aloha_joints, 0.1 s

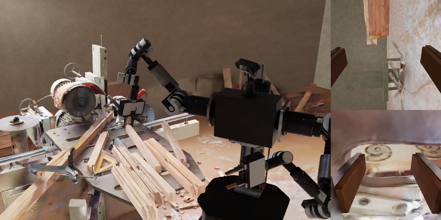R joints 81 45 -70 -111 122 87 -32, 330 -634 4, -1 -25 -97, 89 -45 11, 39. L joints 39 87 -42 -109 -13 62 57, 667 103 28, 76 -63 -17, -17 6 -98, 64. Torso joints 305. Base. Head -35 31. Camera 1923 490 808, -82 -45 -34, -48 88 0
[0.689, 1.512, -0.738, -1.911, -0.219, 1.080, 0.992, 0.86, 1.407, 0.791, -1.226, -1.939, 2.125, 1.521, -0.564, 0.53, 0.305, 0.000, 0.000, 0.000, -0.617, 0.548]

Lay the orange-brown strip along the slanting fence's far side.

[0.699, 1.514, -0.734, -1.882, -0.209, 1.011, 1.010, 0.84, 1.422, 0.791, -1.227, -1.958, 2.129, 1.522, -0.548, 0.54, 0.305, 0.000, 0.000, 0.000, -0.615, 0.548]
